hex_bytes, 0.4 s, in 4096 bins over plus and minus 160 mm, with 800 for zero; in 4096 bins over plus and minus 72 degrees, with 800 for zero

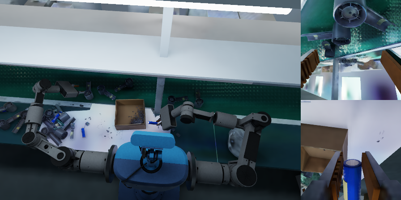R 65 1045 489, -49 87 7, 10 14 -99, 18. L -500 1060 764, 51 69 51, -69 -2 72, 68. Camera 1203, 1 84 54, 100 -1 0

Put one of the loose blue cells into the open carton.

5685A491A8BF80A387D0D800800800800800800001
